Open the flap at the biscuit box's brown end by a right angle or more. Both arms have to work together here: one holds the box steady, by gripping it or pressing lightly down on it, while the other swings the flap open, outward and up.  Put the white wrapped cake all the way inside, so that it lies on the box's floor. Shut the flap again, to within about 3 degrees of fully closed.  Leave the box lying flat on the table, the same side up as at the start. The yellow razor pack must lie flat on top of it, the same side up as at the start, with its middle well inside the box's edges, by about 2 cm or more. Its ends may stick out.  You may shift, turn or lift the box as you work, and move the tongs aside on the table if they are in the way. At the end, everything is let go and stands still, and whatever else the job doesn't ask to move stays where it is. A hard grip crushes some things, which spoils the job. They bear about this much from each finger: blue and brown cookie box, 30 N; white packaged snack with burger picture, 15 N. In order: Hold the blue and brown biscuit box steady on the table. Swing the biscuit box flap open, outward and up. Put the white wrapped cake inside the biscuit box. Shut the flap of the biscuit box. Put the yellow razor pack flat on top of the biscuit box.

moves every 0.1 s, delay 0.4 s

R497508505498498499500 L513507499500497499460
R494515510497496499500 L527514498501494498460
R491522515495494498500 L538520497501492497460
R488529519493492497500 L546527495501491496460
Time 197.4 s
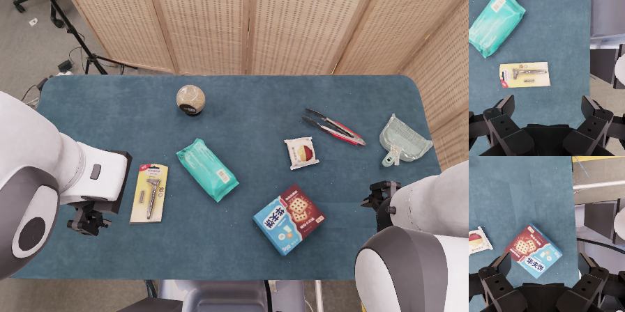C569 R565635263499600499488499401085e553550146 L439635275502600498491498400085e430549159

R487532522492491497500 L547531494501490496460
R488532523492491497500 L545532494500490496460
R490530524492491497500 L544532495500489496473
R491529524492491497500 L545532496499489495488
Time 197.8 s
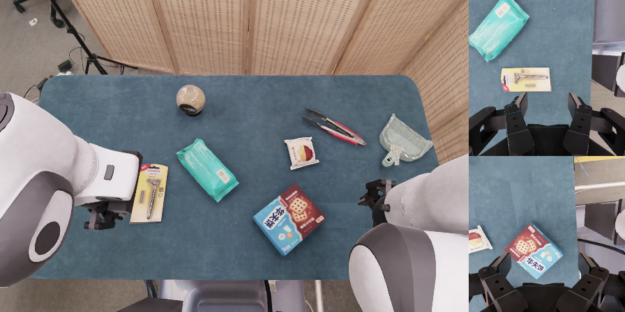C569 R564637264500600498490498400085e553549149 L445637275503600500495500400047e430549159

R492528523492491496500 L544532497499489495500
R492529523492490496500 L544532497499489495500
R492529523492490496500 L545533497498489495500
R492529523492490497500 L544532496498489495499
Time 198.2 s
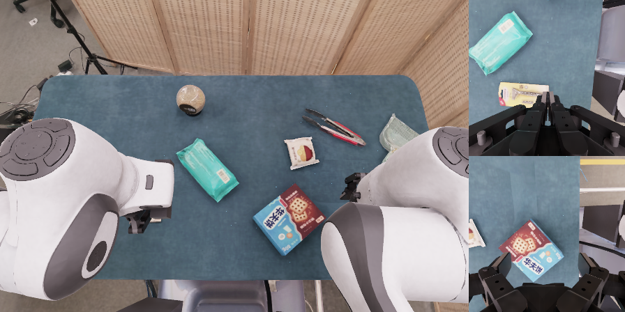C569 R560647270502600491497491400085e554545161 L460644273506600503505502400001e430549161

R492530523492491497500 L545533496498489496499
R492530524492491497500 L545534496498489496499
R492530523492491497500 L544533496498490496499
R491531523492490497500 L544534496498490495499
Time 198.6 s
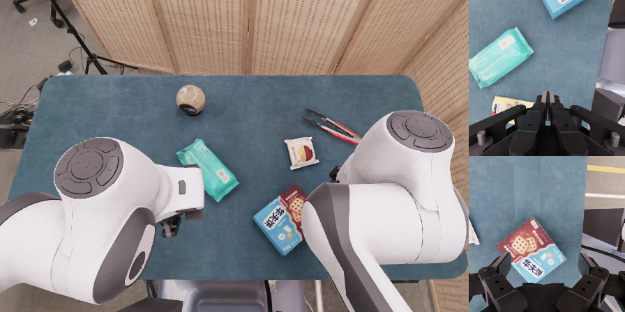C569 R557653274505599486503486401085e554542173 L472650273510599504513503401001e431547164

R491531523492490497500 L544534496498489495499
R491531523493490498500 L544534496498489495499
R491531523493490498500 L544534495497489495499
R492532523493490498500 L545534495497489495499
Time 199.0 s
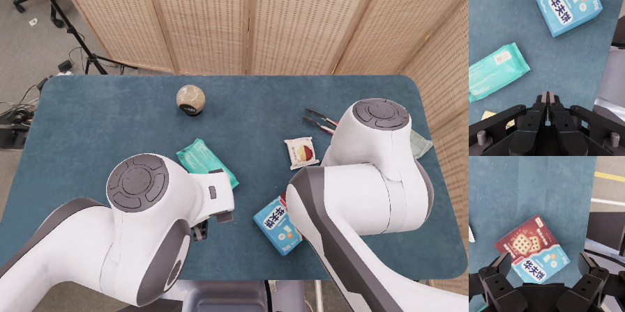C569 R554660279507598480509479403085e555542186 L485657272513599506522503403001e433545171

R492531522493491498500 L546533496497489495499
R492532522492491498500 L548533498497489494499
R492532521492491498500 L549533498496489494499
R492531520492491498500 L549533498496490494499
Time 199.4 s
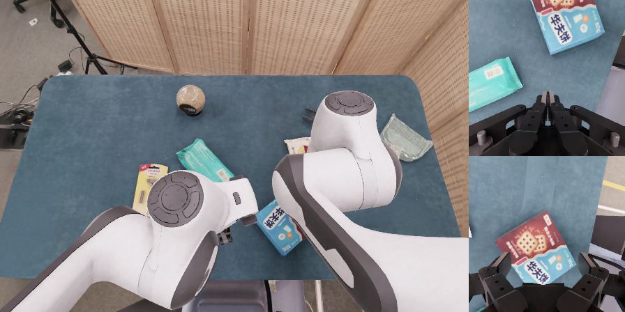C569 R551668284510596474516473405085e555544198 L497665270517598508531503405001e437543179

R493528517491491498500 L549535498496490494499
R494525515491490498500 L548536498496490494499
R496521513491491498500 L545535498496490495499
R498516510493493498500 L535529499496493496499
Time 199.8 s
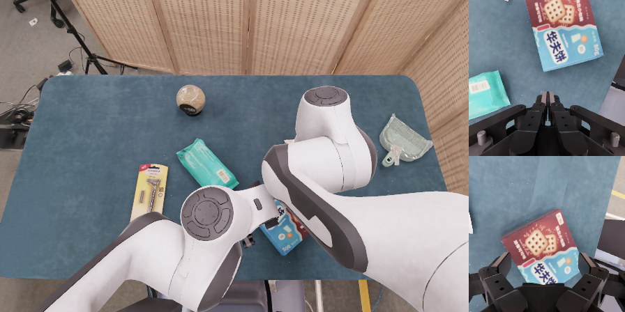C569 R548676289512595470522468408085e554547210 L508672269520597510540502408001e442542190

R499514508493493498500 L530526500496493496499
R500512507493493498500 L525523501497494496499
R500511506493492498500 L523521500498493497499
R499511506494493498500 L520520500498494497499
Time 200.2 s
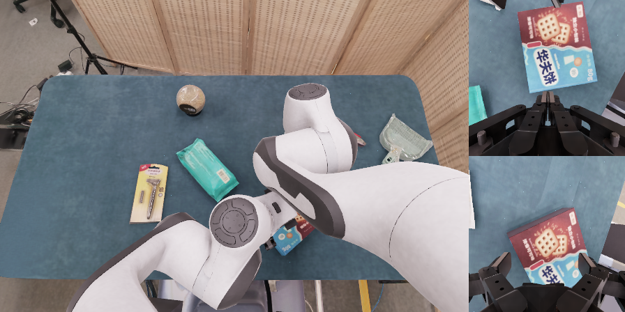C569 R546683292514592465528462412085e554551220 L521680268524597511548498413001e447544202

R499510505495494498500 L518518500498495497499
R500510504494494498500 L514518501498495497499
R501509503494493498500 L511517501498495497499
R501509504493493499500 L510517502498494497499
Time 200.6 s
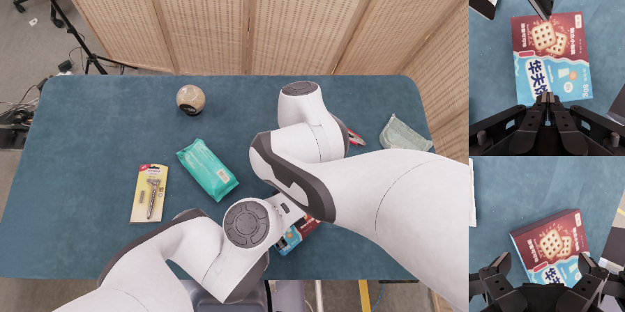C569 R545685294516591461531458415085e553554225 L527684268526596511554495416001e450546211

R501510504494493499500 L510517501498494497499
R501510504494493499500 L509516501498494497499
R501508503495494498500 L508514501498496498499
R502506502496495498500 L506512501498497499499
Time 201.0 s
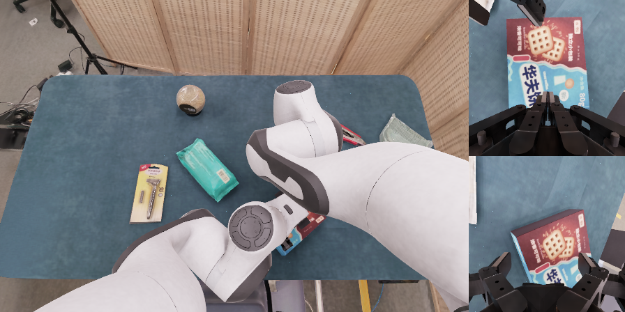C569 R545687294518589458534455418085e553556228 L530687268528595512557493418001e452547215

R502504502497496498500 L505510502
R502503502497497498500 L505508502
R502502502498497498500 L505508502
R501503502498497499500 L504508501
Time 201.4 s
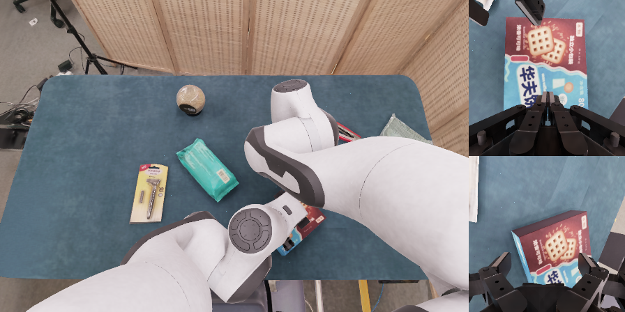C569 R545689295519588456537452420085e553558231 L532689268530595512561491421001e454548218

R500503501 L504508501
R500502500 L503506501
L502504501
hold
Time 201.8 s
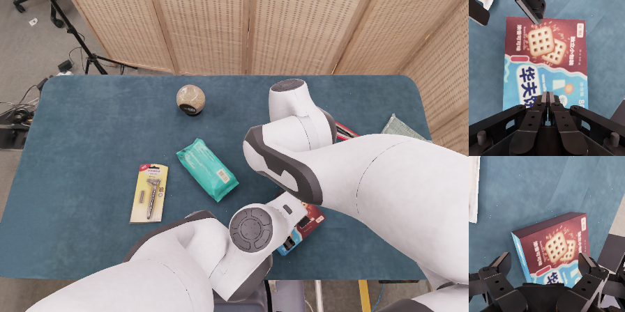C569 R545689295520587455538450422085e553559232 L532690268530595512561491422001e454549219

hold
L499497500
L499497499
L499497499
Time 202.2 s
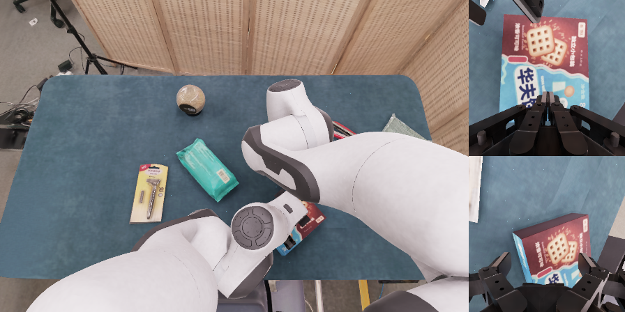C569 R545690296521586454539449423085e552560233 L533692268530595511562490422001e455550221

L498497499
L498497499
L498497499
L498497499
L498497499
R499506497 L498500498
R498513494 L498504497
R499520493 L498506497
R500525493 L497508497
R500525496 L496508498
R501524497 L496509498
R501522499 L496510498
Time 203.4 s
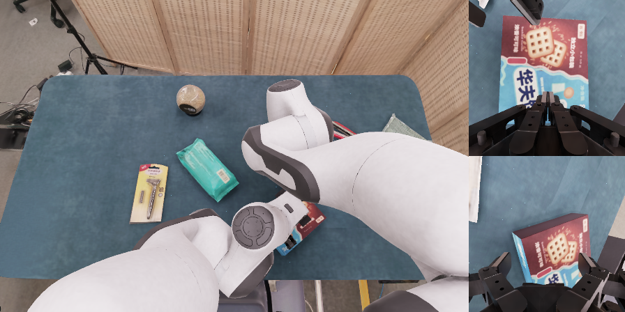C569 R545691295521586454539449423085e552560233 L534692268530595512562490422001e456550221

R502520499 L497510498
R502516500 L497510498
R503515499 L498511498
R504515498502502499500 L498511498
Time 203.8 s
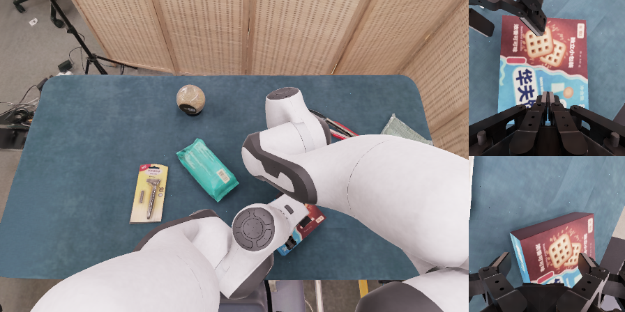C569 R545695293522586453540448424085e552561235 L533692268530595512562490422001e456550221

R504514498502502499500 L498511498
R504514497502502499500 L498511498
R504513497502502499500 L498511499
R504512498502502499500 L498510499
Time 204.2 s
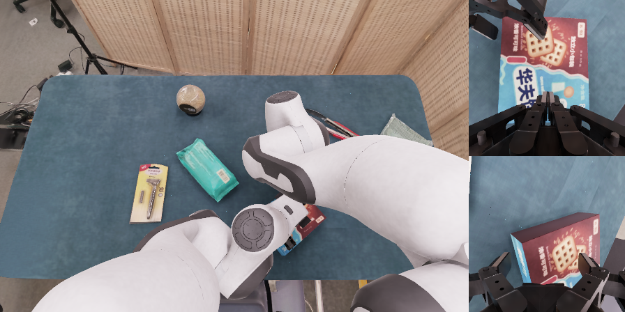C569 R545698293522586453540448424085e552563236 L533692268530595512562490422001e456550221

R503510499502502499500 L499507499
R502509500502502499500 L500503500
R502509501503502499500
R502509501503502499500
